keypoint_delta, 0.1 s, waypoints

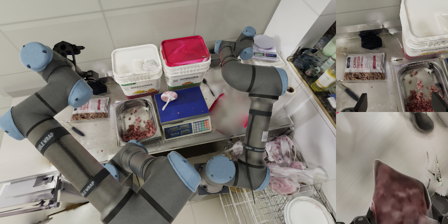R 418 1006 987, -19 98 12, -81 -22 54, 71. L -364 606 509, -5 88 47, 100 2 8, 88. Camera 1122, -1 87 50, 100 1 0

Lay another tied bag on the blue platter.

R479450425469491522542508491 L500500500504500500496500500
